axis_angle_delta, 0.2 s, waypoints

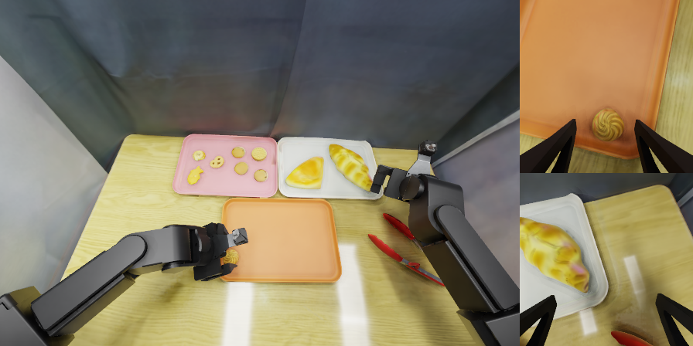R 487 -334 96, 55 -19 -81, -32 -95 0, 99. L 326 85 48, 12 -50 -86, -98 -22 -1, 58. Base. Camera 215 25 615, 50 -2 -86, 0 -100 2

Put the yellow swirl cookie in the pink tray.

right gripper: 10.0
left position: -0.3 -0.1 -0.2; rotation: 0.59 0.15 -0.79 0.6; gripper: 6.0
base: 0.0 0.0 0.0
